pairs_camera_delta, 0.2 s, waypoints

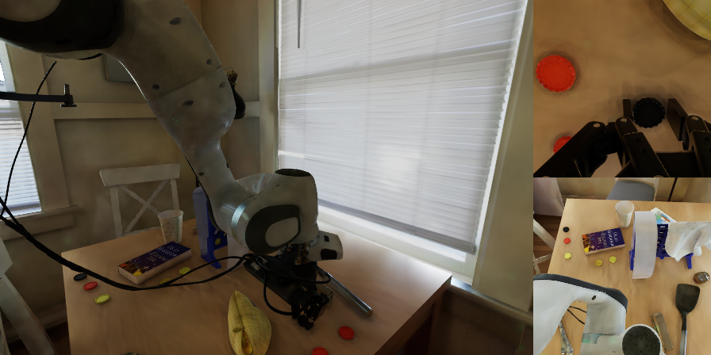R 81 316 600, 9 95 28, -63 -17 76, 38. Camera 461, -1 -97 -23

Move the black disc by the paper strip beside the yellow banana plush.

position x=+0 y=-3 z=-2 rotation rx=+0.0 ry=-0.1 rz=-0.3 grip=+8
